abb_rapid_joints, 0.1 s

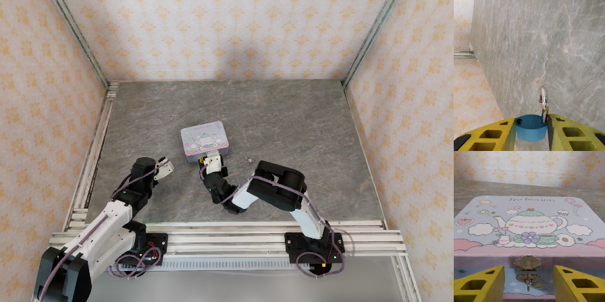R joints 66 124 49 61 51 10, 307 65 71, 96 24 -15, 25 -97 2, 34. L joints -16 46 16 -11 -26 55, 260 294 89, 78 20 -59, -49 -38 -78, 23. Camera -169 3 955, 49 -1 -87, -1 -100 0
T_ROB_R: MoveAbsJ [66.0,123.6,49.0,61.0,50.8,9.7], vmax, fine, tool0;
T_ROB_R: g_MoveTo 34.0;
T_ROB_L: MoveAbsJ [-16.1,46.4,16.4,-10.6,-26.4,54.5], vmax, fine, tool0;
T_ROB_L: g_MoveTo 23.2;

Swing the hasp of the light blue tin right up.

T_ROB_R: MoveAbsJ [65.3,124.1,49.9,61.0,49.8,9.6], vmax, fine, tool0;
T_ROB_R: g_MoveTo 34.2;
T_ROB_L: g_MoveTo 11.7;
